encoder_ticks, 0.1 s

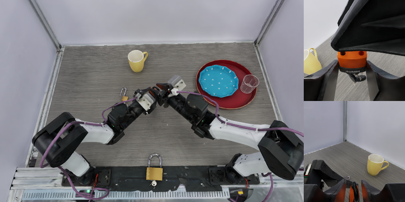R joints 49 77 36 45 3 -5, 295 9 235, 70 71 6, 70 -71 8, 30. L joints -44 89 24 67 1 20, 310 20 164, 71 -70 5, -65 -68 -34, 48. Camera -173 7 954, 49 2 -87, -1 -100 -3
2602,2925,2453,2560,2085,1987,30,1550,3060,2326,2814,2056,2273,48

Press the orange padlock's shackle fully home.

2602,2925,2453,2560,2085,1987,30,1540,3064,2326,2818,2044,2274,3
